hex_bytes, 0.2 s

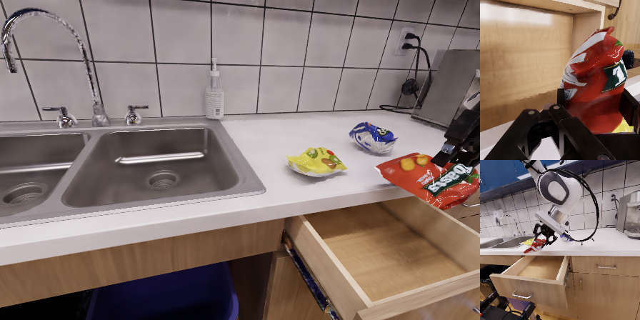R 402 199 396, -63 73 -26, -68 -68 -26, 56. Camera 469, 2 45 89, 100 -5 0

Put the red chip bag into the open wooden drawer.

8538AA8BD7EA7A78665B2
